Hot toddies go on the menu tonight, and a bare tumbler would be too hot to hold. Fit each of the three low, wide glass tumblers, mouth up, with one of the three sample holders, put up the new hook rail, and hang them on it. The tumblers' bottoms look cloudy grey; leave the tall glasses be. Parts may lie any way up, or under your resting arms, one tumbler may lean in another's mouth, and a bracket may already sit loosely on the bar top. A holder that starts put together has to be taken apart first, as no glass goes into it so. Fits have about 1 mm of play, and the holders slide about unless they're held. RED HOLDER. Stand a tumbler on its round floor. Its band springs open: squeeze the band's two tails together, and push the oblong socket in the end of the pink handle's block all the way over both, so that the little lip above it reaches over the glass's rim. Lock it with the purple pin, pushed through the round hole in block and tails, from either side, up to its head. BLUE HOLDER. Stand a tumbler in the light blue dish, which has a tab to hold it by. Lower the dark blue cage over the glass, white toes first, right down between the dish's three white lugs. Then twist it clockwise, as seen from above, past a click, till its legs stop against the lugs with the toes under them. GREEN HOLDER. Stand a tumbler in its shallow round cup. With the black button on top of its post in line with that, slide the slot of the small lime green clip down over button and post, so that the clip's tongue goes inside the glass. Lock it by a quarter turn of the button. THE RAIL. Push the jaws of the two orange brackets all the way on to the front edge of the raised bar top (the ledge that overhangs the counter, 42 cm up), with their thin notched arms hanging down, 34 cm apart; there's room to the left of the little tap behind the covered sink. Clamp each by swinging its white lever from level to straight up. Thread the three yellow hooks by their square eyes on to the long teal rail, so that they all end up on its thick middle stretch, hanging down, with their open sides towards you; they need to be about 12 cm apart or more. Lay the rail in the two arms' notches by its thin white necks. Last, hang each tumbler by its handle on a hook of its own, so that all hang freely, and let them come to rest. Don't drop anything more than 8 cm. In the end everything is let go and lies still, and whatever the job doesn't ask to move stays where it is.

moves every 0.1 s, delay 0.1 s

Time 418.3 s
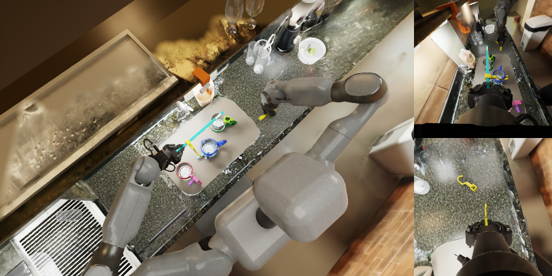C573 R585811377511599506549500413012e635672341 L477759321537575555567519428012e426683197

L501490498506501505490
L501490499506501505490
L501491499505500504490e505493491
L501492499504500504490e505492492
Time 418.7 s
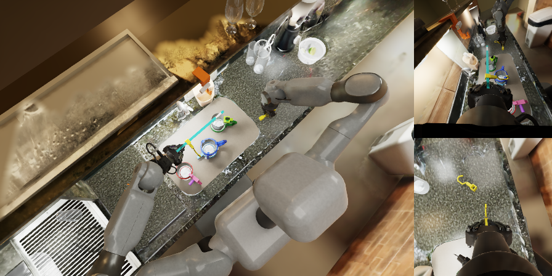C573 R585811377510599506549500413012e635672341 L476756321532573561565530430012e426683193

L501493499504500504490
Re504504500 L501494499504500503490
Re504504500 L500495498503500503490
L500495499503500503490
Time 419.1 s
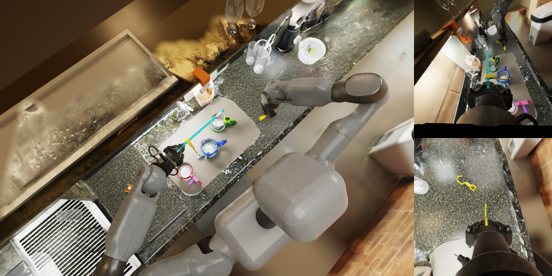C573 R585811376511599505549499413012e636672341 L477753320529571564563536432012e428681190

L500495499503501503490e504494495
L500497499e504492496
L500497500502500502490
L500496500503500502490
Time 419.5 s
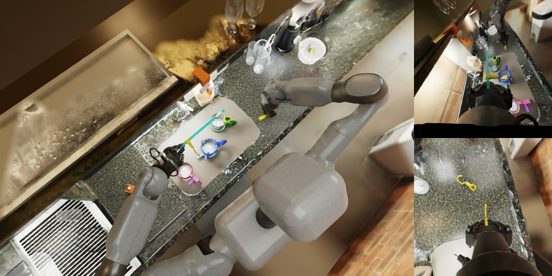C573 R585811376510599505549500413012e636673341 L476751320527570567562541433012e429680189

L501495499503500503490
L500495499503500503490
L501495499503500503490
L500494500504500502490e504495494
